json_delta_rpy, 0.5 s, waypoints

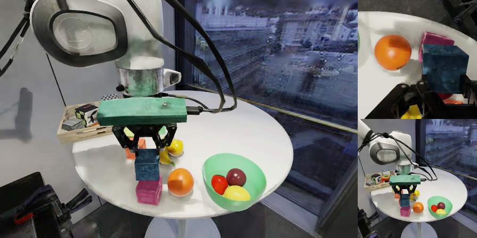R 417 -138 124, -2 2 -100, -79 62 3, 45. Camera 253 -419 400, 60 63 -48, 72 -69 -1

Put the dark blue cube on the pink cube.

{"arm": {"position": {"x": -7.3, "y": -4.2, "z": -3.8}, "rotation": {"roll": -1.1, "pitch": -0.4, "yaw": -1.3}, "grip": 0.05}}
